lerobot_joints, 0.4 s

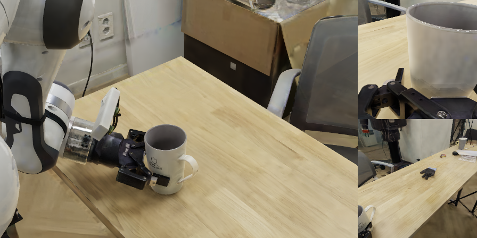R joints 41 76 10 -84 -89 97 -22, 533 275 43, 68 -68 -30, -70 -71 2, 84. Camera -7 -395 815, 51 61 -60, 77 -64 0
{"j1.pos": 41.3, "j2.pos": 76.1, "j3.pos": 10.2, "j4.pos": -84.0, "j5.pos": -88.5, "j6.pos": 97.1, "j7.pos": -22.2, "grip.pos": 99}

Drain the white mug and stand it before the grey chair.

{"j1.pos": 40.7, "j2.pos": 74.1, "j3.pos": 10.4, "j4.pos": -87.0, "j5.pos": -88.6, "j6.pos": 97.9, "j7.pos": -20.4, "grip.pos": 100}
